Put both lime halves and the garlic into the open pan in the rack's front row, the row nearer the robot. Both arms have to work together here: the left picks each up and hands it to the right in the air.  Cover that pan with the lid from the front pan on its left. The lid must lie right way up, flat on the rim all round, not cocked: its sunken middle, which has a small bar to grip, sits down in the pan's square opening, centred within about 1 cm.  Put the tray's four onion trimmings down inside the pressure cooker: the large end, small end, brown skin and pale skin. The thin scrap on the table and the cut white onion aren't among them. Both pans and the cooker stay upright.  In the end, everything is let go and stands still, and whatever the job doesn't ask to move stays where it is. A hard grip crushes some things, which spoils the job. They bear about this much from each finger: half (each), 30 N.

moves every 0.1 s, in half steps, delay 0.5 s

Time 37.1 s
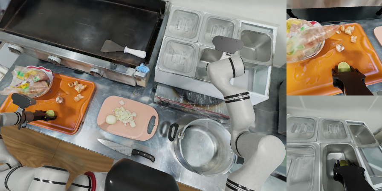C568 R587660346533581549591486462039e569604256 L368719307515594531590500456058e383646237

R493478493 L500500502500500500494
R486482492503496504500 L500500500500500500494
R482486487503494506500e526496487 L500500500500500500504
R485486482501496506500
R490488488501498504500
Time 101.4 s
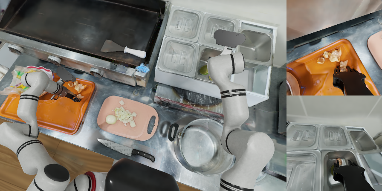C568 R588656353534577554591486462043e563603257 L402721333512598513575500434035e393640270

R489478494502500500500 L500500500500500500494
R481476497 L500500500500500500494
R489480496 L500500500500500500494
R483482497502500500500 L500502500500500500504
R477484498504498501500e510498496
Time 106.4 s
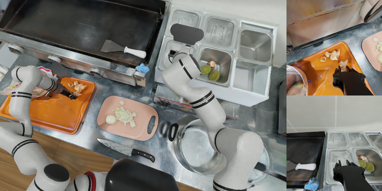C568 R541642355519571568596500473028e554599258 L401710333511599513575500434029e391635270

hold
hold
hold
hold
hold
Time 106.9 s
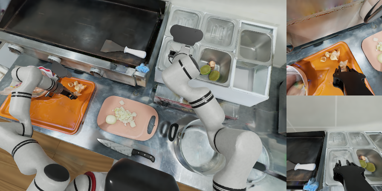C568 R542644355520571567596500472028e554600258 L401710333511599513575500434029e391635270

R504514510
R505524515502498502500
R507528515
R506520511
R503516506
R501516504
R503516504
R501514504
R503512504
R503512504
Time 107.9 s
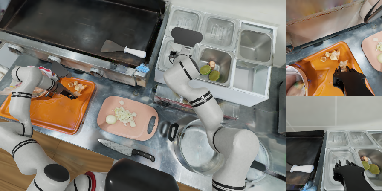C568 R543648359519570568596501473028e554603259 L401710333511599513575500434029e391635270

R504512501
R502508500500502500472
R500502500500500498472
R500500500500500498484
R500500500500500500491
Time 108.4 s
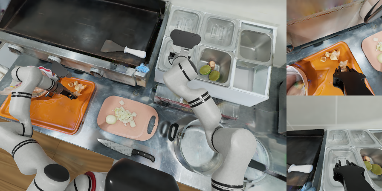C568 R543652359518570568596500474028e554605259 L401710333511599513575500434029e391635270

R500500500500500500491
R500498500500500500491
hold
hold
hold
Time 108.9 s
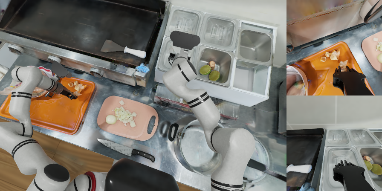C568 R543653360519570568596500473009e554605259 L401710333511599513575500434029e391635270

hold
R500486498 L510476496502502500500
R499474496 L517454493502506500500
R504472497 L519458495502506500500
R510480496 L517472493
R511484496 L517478493502502498500
R511484496 L515476493502504498500
R511486494 L517478491
R511486494 L517478493502502500500
R513486496 L517478493502504500500
R510490498 L510486496
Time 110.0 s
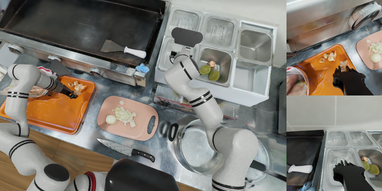C568 R544648359519570568596500473009e555603259 L406702331513598514573500432029e389633269

R515496495 L511488496
R523500492 L517484493500502500500
R533500492 L521478494
R533500492 L521478494502504500500
R531500491 L521480494
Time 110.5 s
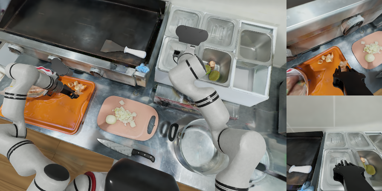C568 R547645357519570568596500473009e557601258 L409697329514598515571501430029e388631268

R531500491 L521480492
R531500493 L521480492502504500500
R522500496 L513486496
R521500494 L513488494
R523500492 L517486493
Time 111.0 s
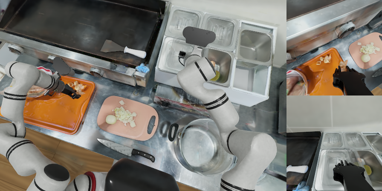C568 R552645356519570568596500473009e563602257 L414692327514598515570501428029e388630269

R531500493 L523482494502504500500
R533500492 L523480492
R531500493 L523480492
R531500491 L523480492500504500500
R531500491 L523482492
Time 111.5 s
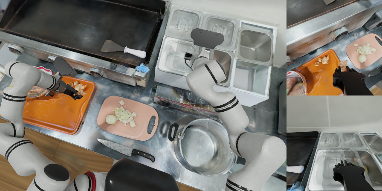C568 R558645354519570568596500473009e569603255 L418689325515598515569501427029e388629269

R521500494 L513488496
R522500496 L516488497502502500500
R521498494500502500491 L519484495502502500500e496482499
R529498493 L525482492502504498500e494480499
R529500491 L523484492
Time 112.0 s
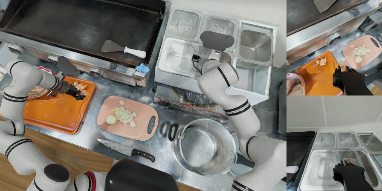C568 R565645352519571568596500473009e575603253 L423684323515598515567501426029e389628270

R531500493 L523484492502504500500
R531500493 L523484492
R529498493 L523482492
R519500495 L515488495e498482500
R514502498 L515490495502504500500e496480499
